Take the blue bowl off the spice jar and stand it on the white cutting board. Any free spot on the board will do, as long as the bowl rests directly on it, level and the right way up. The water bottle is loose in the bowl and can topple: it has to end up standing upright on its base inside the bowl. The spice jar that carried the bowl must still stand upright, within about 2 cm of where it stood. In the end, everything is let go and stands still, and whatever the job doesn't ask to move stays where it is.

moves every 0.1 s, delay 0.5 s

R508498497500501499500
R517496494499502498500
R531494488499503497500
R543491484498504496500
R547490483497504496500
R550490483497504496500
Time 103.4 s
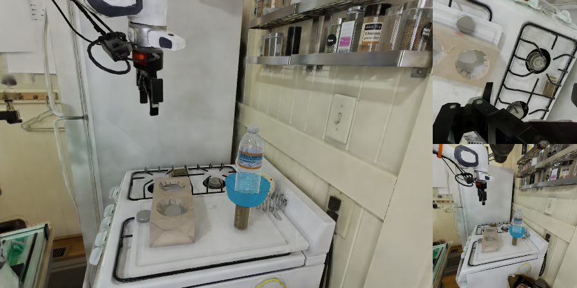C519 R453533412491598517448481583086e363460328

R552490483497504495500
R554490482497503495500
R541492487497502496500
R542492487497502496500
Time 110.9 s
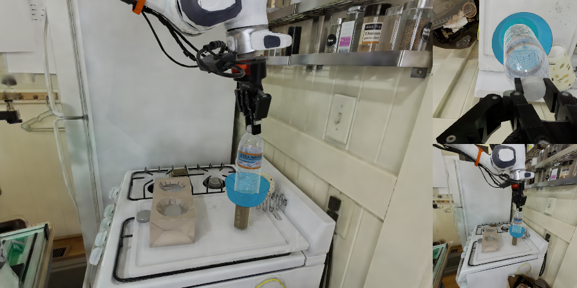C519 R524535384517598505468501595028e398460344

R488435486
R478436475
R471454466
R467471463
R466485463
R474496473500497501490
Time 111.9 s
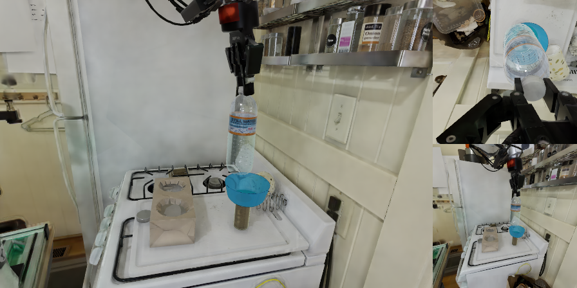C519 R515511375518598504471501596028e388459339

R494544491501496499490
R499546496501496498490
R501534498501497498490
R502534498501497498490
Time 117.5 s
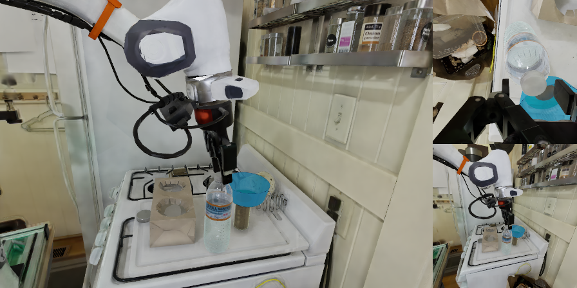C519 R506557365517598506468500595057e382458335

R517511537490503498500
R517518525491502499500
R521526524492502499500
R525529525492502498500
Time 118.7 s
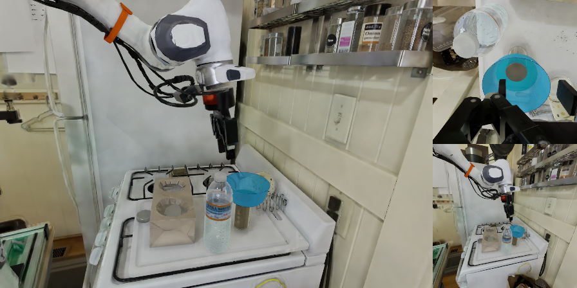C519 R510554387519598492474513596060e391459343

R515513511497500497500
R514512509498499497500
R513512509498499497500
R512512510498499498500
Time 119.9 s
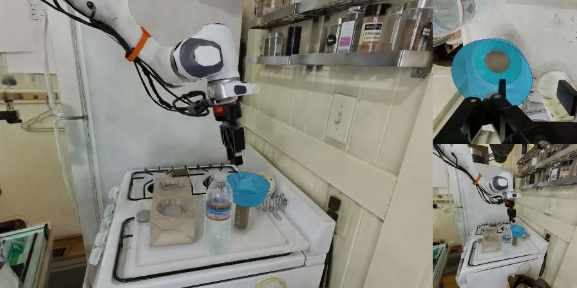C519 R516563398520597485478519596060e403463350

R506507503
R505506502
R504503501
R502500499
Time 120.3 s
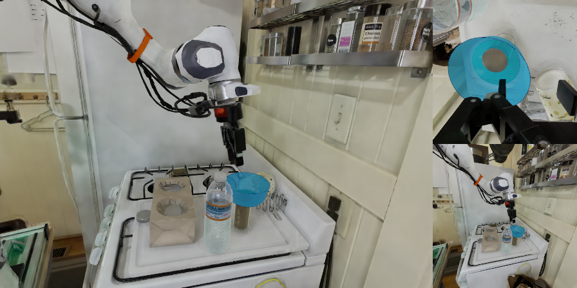C519 R517564399520597485478520596060e404463351

R501499498
R500498498
R499499498
hold
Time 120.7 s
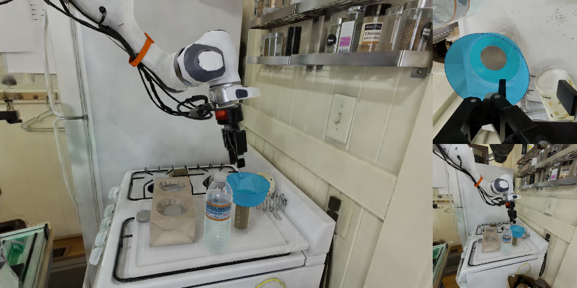C519 R518566400521596483477521595060e406464352

hold
hold
hold
hold
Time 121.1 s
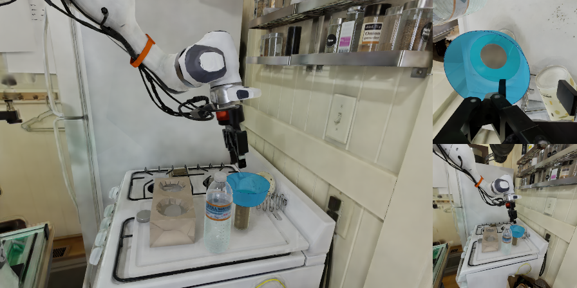C519 R519566400521596483477521595060e406464352

hold
hold
hold
hold
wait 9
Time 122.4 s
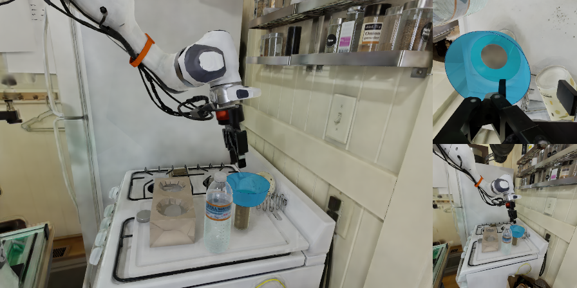C519 R519566399521596484477521595060e406464352

R502505500
R503510499
R504515498
R505518498
R506518498
R507517499
R507515500
R507514500
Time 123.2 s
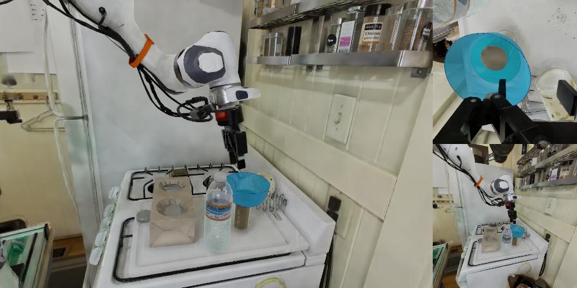C519 R518567399522596484477521595060e406464352

R507514500
R507514499
R507511499
R506508500
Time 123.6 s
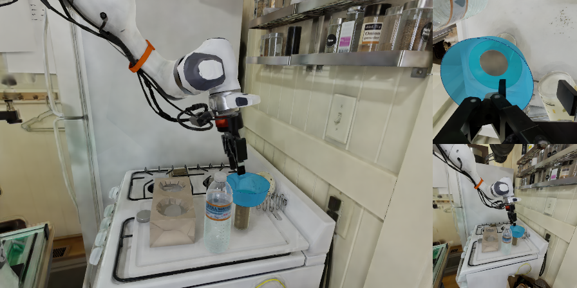C519 R518570398522596484477521595060e407464352

R506506500
R506504501500501499460
R505504501500501499460
R505504500500501500460
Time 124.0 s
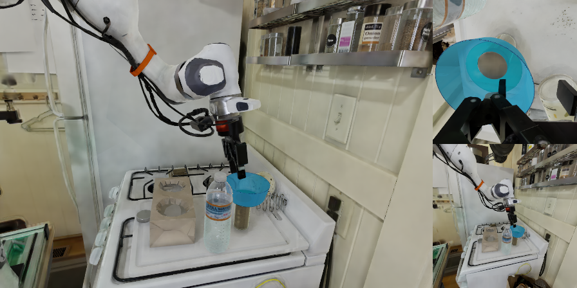C519 R519574398521596484476521595060e408465353

R504504500500501500460
R504503501500501500462
R503502502500501500472
R502500503500500500481
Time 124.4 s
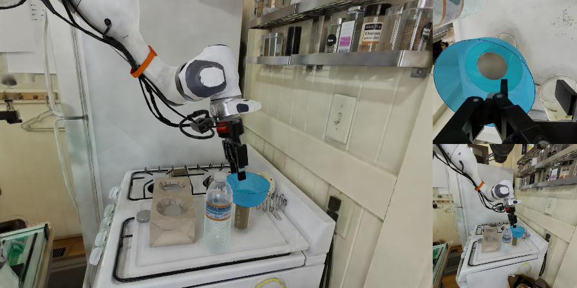C519 R519574398522596484476521595052e409465353

R502498503500500500491
R501499502
hold
hold
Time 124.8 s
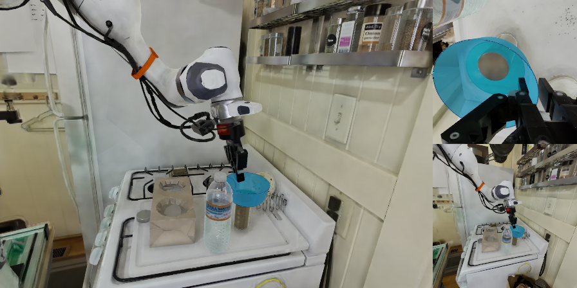C519 R520575397522596484477521595014e410466353

hold
hold
hold
hold
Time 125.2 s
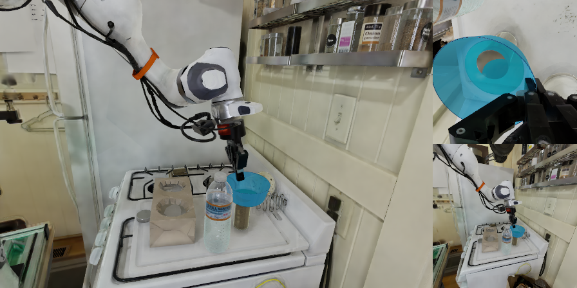C519 R521575398522596484477521595003e410466353

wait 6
R496491503
R494482506
R484478516
R474477524
R467480529
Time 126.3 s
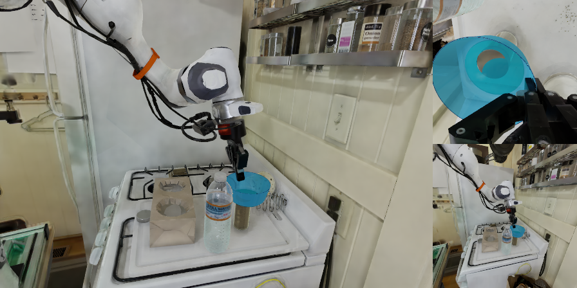C519 R521575398522596484477521595003e410466353

R462489531
R461498531
R460506529
R468507518
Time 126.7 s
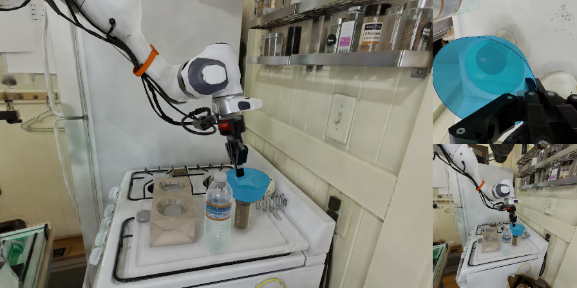C519 R520572400522596483477522595003e409466354

R475519510
R482529504
R485539504
R491533504
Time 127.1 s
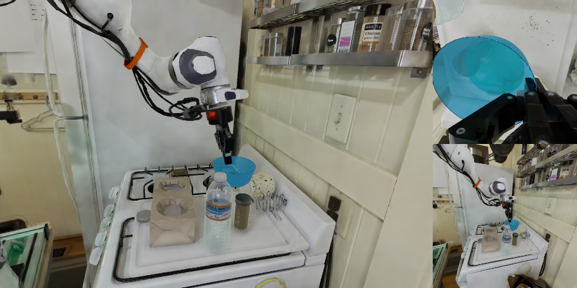C519 R511569411522596484477521595003e405464355

R495535503
R499534501500499497497
R500533500500499497497
R501531500501499497497
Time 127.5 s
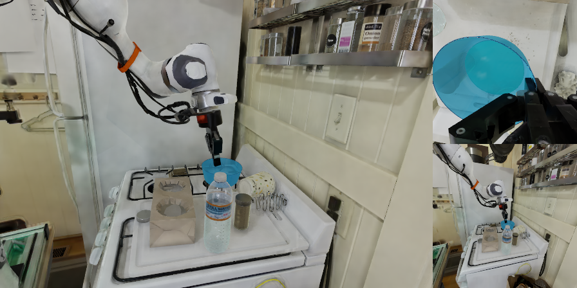C519 R503574416520597484477521595003e405465356

R501526500501499497497
R501517500501499497497
R501513499501499497497
R501511499501498497497
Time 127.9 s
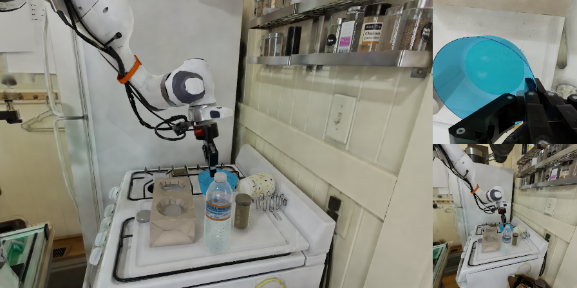C519 R502584417519597483478521595003e408466359

R500511499501498497497
R500512499501499498497
R500512499
R500512499
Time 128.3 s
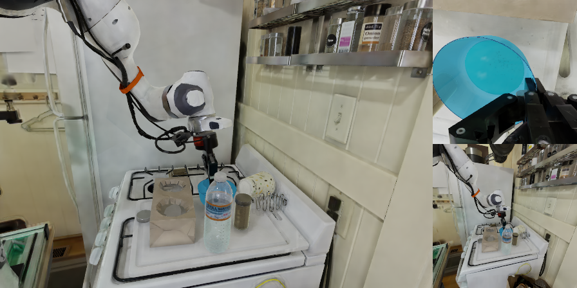C519 R502592417519597483478522595003e411468361

R501511500501498497497
R500508500501498497497
R500505500501498497497
R499503500501499497497
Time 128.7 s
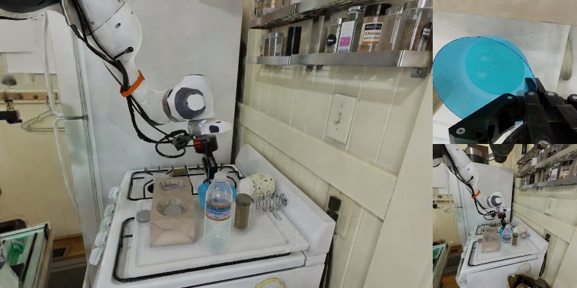C519 R502595417519597483478522595003e412469361

R500502499501499498497
hold
hold
R499501499
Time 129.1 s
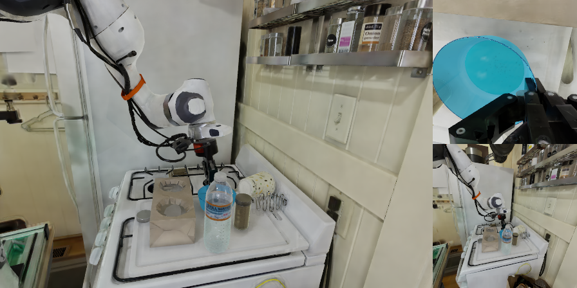C519 R502597417519597482478522595003e413470362

R499501499
R498500499
R499500498
R499499498
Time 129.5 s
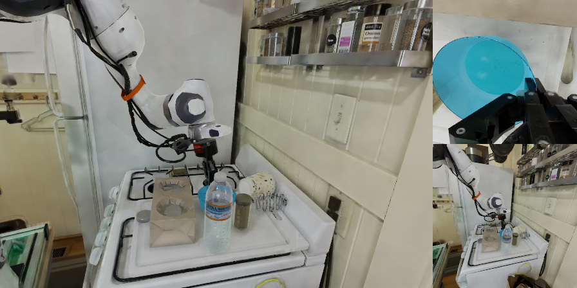C519 R502597417520596483478522595003e413470362

R499500498
R499500499500500500532
R499500499500500500532
R499499499500500500529
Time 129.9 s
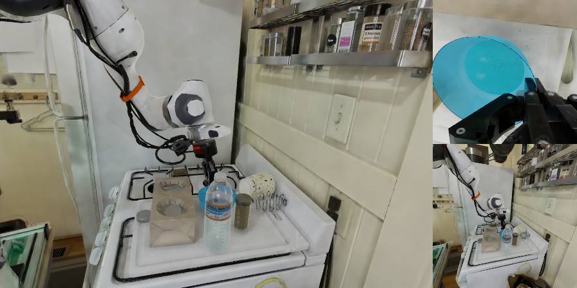C519 R502598417521596483477522595003e413470362

R500498499500500500520
R500488500500500500511
R498479501
R495461496501500500500
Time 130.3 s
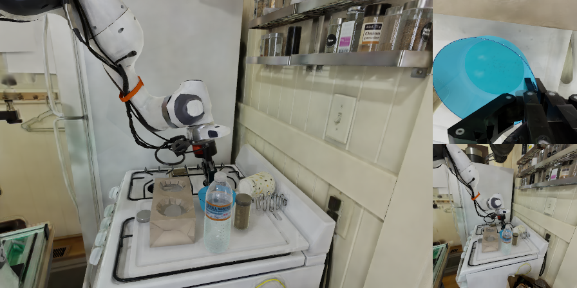C519 R502598417522596484477521595005e413470362

R490446489501500501500
R487436477503500503540
R485432468504499504540
R486434458505499505540
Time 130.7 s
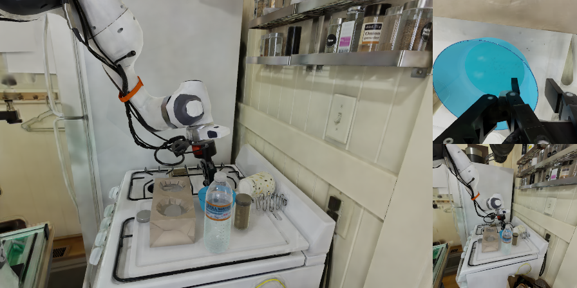C519 R501598417522596484477521595035e413470362

R487438452506499505540
R488444448506498505531
R490448447507498505522
R491452446507498505513
